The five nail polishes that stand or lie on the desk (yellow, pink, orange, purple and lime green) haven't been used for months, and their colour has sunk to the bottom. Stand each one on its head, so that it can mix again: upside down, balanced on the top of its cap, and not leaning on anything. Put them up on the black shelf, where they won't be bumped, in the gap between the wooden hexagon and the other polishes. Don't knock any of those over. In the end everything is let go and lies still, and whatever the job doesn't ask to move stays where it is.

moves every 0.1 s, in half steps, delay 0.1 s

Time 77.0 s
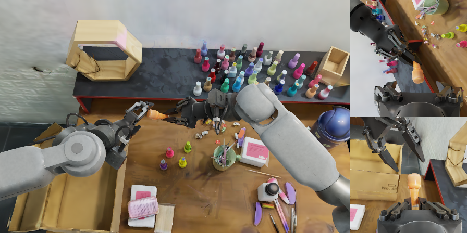C564 R489703350422561516507483598016e608674269 L480691346542566563451575455090e368632268

hold
hold
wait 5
R498494498 L502504504500500498460
R496490496 L506508508502500496460
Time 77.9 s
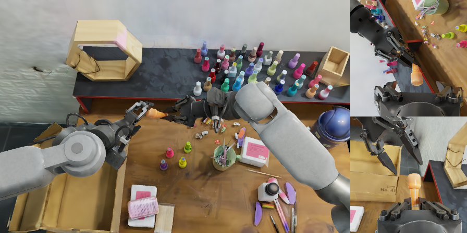C564 R489702351422561516507483598016e607674270 L480691346542565563451575455085e368633268

R494486492 L505512510502498496465
R493486490 L503514510500498496484
R493488490 L503514510500498496494
R495488490e510484503 L501514510e506490508
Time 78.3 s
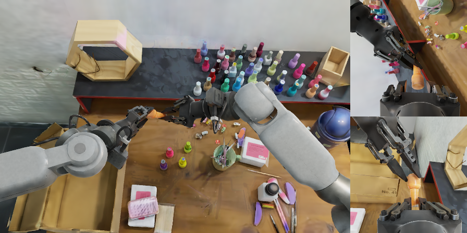C564 R488700349422561516507483598016e607673270 L482692348544563564454577456045e368634269

R496490492e512480503 L502512506498498498500e505486510
R500496494 L500506508
L498502506500498498460
L498500504500498500460
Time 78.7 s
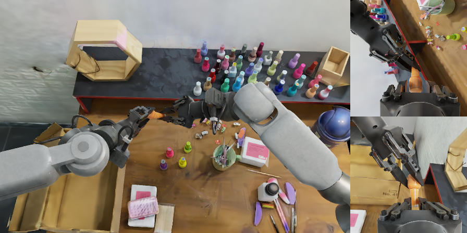C564 R487698348422561516507483598016e609671270 L483694349545562564456578455039e369633270

L496502502500498500468
L496502502500498500474
L496502502500500500473
L496502502500500500473
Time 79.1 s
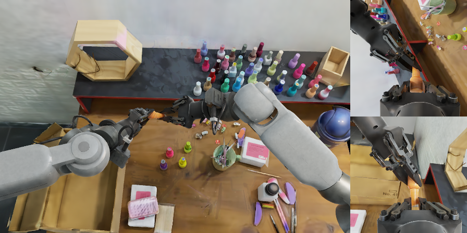C564 R487698348422561516507483598016e609671270 L483694349545562565456578455028e369633271

R498500498500500502516 L496502502
R498500498500500502516 L496502502
R500500498498500500514
R502500502500500500505
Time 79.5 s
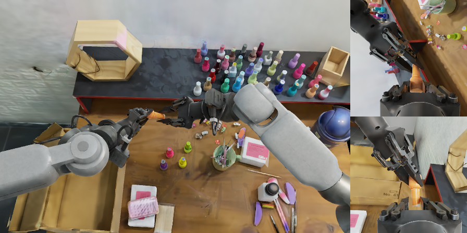C564 R487698348422560516507483598028e609671270 L482694350544562565456578455028e369633270

R500500502
hold
hold
R506496506500500500518 L498494506
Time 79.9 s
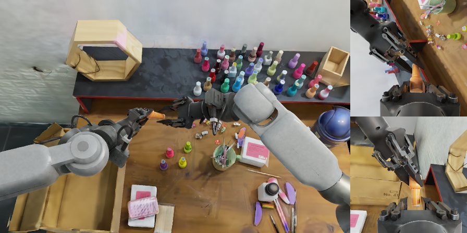C564 R487698348422560516507483598031e609671270 L482694350544562565456578455028e369633270

R509490512500500500518 L493488512
R517480521500500500513 L485480521
R523472527e511468515 L480474529
R515480519e509472511 L487480521
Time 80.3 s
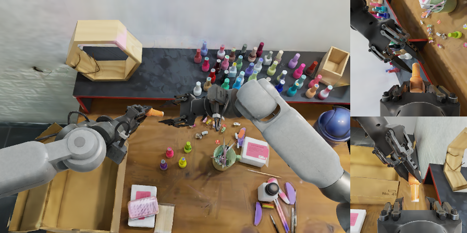C564 R489696350422560515507484598048e609670271 L481692352545562564456578455028e368632269

R509494511 L493490510
hold
hold
hold
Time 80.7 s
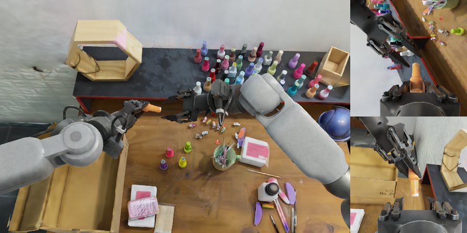C564 R491695352422560516507483598048e610667272 L480690354544562565456578455028e368631269

hold
R498516494500496494500e498498506
R493564474497488480500e489494517
R495624450496476464500e476492533
R506666430495466450500e466488544
R532680426493462438500e459482552
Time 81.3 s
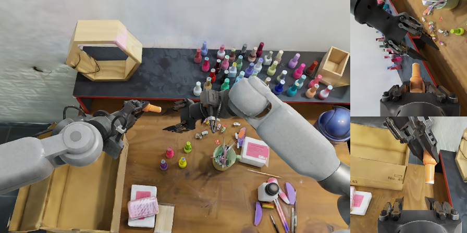C564 R491712346433574507493484599048e607665276 L480690354544562565456578455028e368631269

R558670431495462434500e457476554
R575642448499464438500e459474550
R576604466501472448500e466478538
R553558483500482466500e477486527
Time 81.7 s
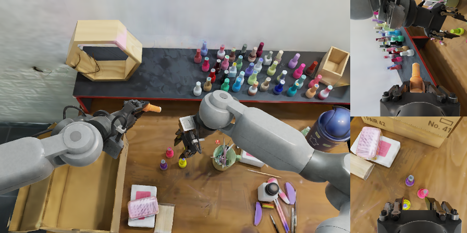C564 R505744334472596493464496593048e601662285 L480690354544562565456578455028e368631269

R518522493501492486500e487492513
hold
hold
hold
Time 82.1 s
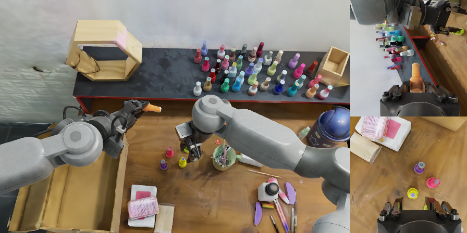C564 R509749332482598492459500591048e598660288 L480690354544562565456578455028e368631269

hold
L504502508502502502490e506500508
L512506531506508508490e515500525
L523516561513516515490e530502546
L532528588519522523490e545504564
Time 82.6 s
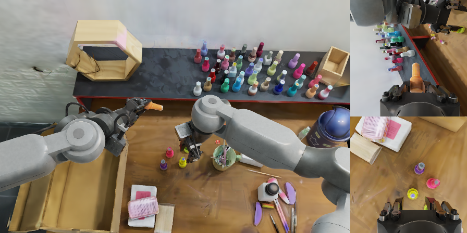C564 R509749332482598492459500591048e598660288 L481690356545562564453578458028e369631270

L537542604520528531490e560506577
L542554614522532539490e574508586
L542566620524534547490e588508587
L540574616523536553490e598508585
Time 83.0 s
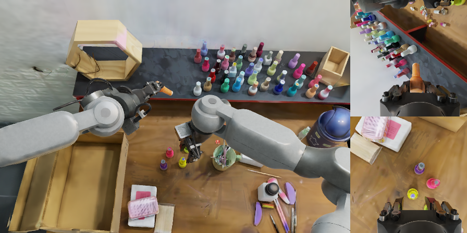C564 R509749332482598492459500591048e598660288 L491698377545562564427567487028e383632287

L534574612521534557490e604508577
L525568607521532559490e607510568
L517560597519528559490e603510555
L508548585515522555490e596508545
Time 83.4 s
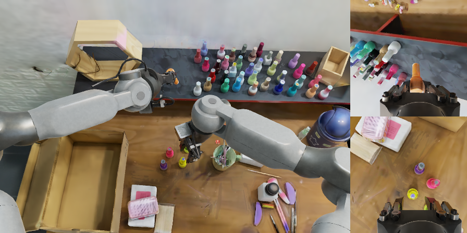C564 R509749332482598492459500591048e598660288 L499711398535569564407532517028e402633301

L504534570512516547490e582506532
L499522556510512535490e563506521
L496514534507506520490e537504512
L495510514502502508490e516502505
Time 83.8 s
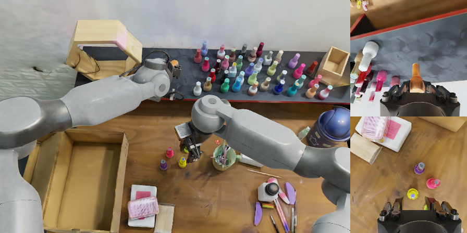C564 R509749332482598492459500591048e598660288 L501717410522572566405502530028e417634308

L500504504
hold
L502504500
L504504498
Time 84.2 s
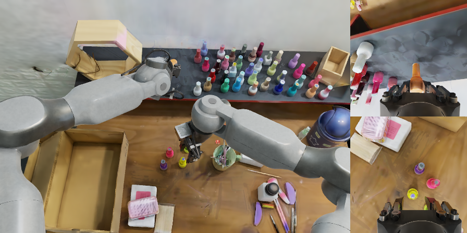C564 R509749332482598492459500591048e598660288 L500717411521572566405500530028e419634308

L504502498
L502502500
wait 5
L502504500
L502506500
L502510498
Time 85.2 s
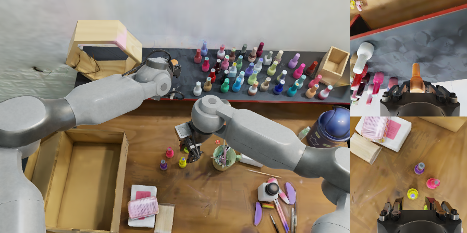C564 R509749332482598492459500591048e598660288 L501718411521572566405500531028e419635308

L502510500
L502508500
L500506500e508490502
L498506500e508488502
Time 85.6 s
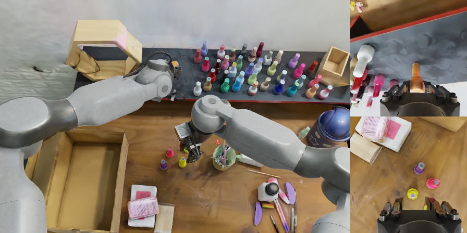C564 R509749332482598492459500591048e598660288 L501720411521572566405500531028e420636308

L498504502
L500504502
L500506502
L500508500
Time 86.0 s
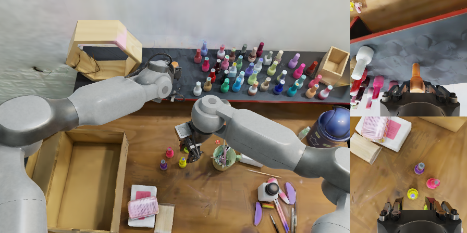C564 R509749332482598492459500591048e598660288 L501721411521572566405500531028e421634309

L498510498
L500500500
hold
hold
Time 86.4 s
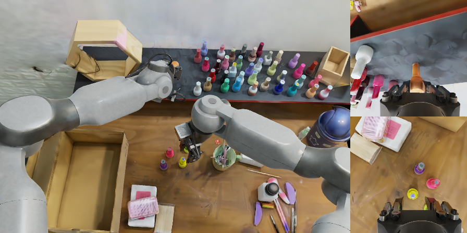C564 R509749332482598492459500591048e598660288 L501721412521572567405500531028e421635309

hold
hold
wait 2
R498510498498502500485 L500502500502500500515
R496520498498502500485 L500502500502500500515
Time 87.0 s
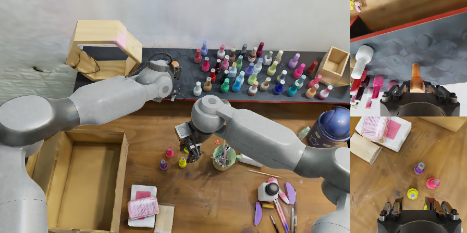C564 R509749332482598492459500591047e598660288 L501721412521572566405500531028e421635309

R494528494498500500489 L500502500500500500513
R496532492e496496506 L500500500500500500505
R496532492e496492508
R500530496
